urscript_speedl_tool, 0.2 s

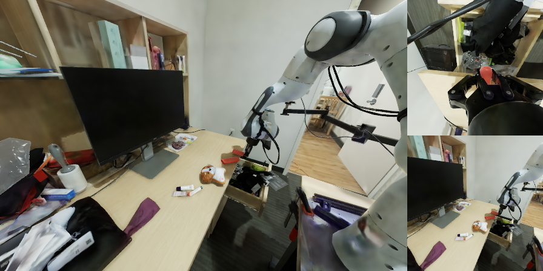R 303 513 741, -12 98 18, -43 11 -90, 35. Camera 520, 2 45 89, 100 -4 0

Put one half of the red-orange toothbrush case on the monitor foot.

speedl(in_tool([0.000, 0.000, 0.000, 0.00, -0.01, -0.01]), a=5)
rq_move(255)
